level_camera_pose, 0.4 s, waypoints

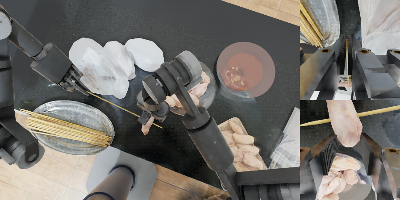R 7 716 82, 0 100 -1, -81 0 58, 31. L -227 722 159, 40 84 -35, 43 17 89, 3. Camera 832, 0 99 17, 100 0 0
R502679270500600499419500558031 L443681290540584465543517589003

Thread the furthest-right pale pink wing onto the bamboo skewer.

R489679276499600499421500562019 L443681290541584465544516589000
